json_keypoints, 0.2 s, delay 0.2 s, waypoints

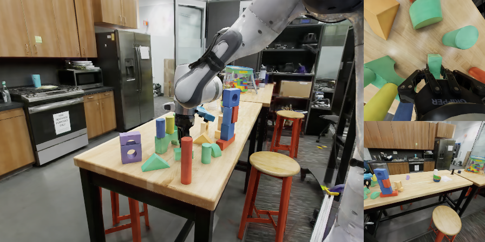R 559 -10 32, 2 0 -100, -80 60 -1, 37. Camera 88 582 399, 60 -74 -30, -77 -63 1
{"arm": {"points": [556.9, -10.0, 152.1, 581.4, -27.4, 32.5, 536.3, 6.7, 31.7]}}

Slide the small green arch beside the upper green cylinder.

{"arm": {"points": [555.5, -10.0, 146.0, 590.2, -36.0, 26.2, 521.7, 15.8, 25.9]}}
